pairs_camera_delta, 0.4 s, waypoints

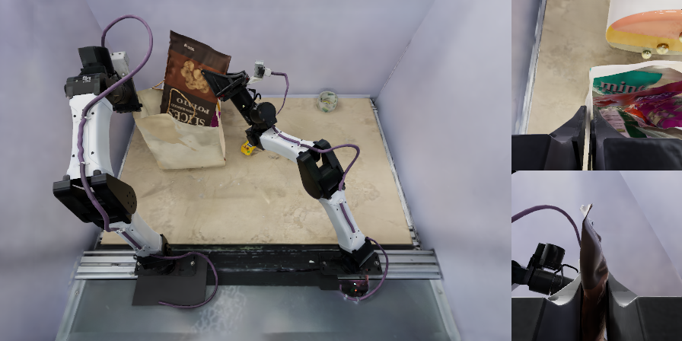R -135 -282 678, -56 -72 -42, 6 -53 84, 15. L -382 -205 762, -12 -25 96, 98 -17 8, 4. Camera 857, 0 -48 -88

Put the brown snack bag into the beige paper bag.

R: position x=-12 y=+11 z=+22 rotation rx=-1.1 ry=-1.7 rz=-3.0 grip=-6 | L: position x=+0 y=+0 z=+0 grip=-4
